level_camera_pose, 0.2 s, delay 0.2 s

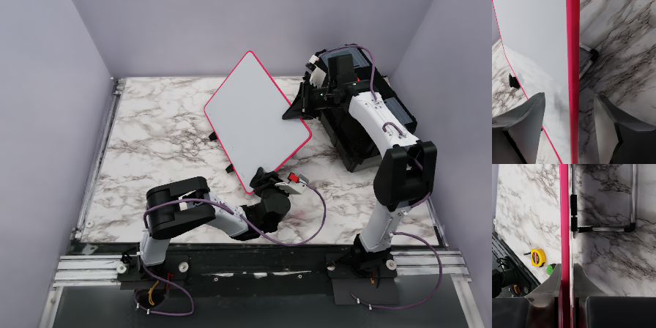R 127 726 602, -75 57 34, 66 70 29, 5. L 68 841 460, 19 11 98, 77 61 -21, 44. Camera 946, 0 86 51, 100 0 0
R532682400425557534566570529005 L517710365519511598577561479044

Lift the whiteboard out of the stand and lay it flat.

R532682400425557534566570529000 L516710365517510598577561481000
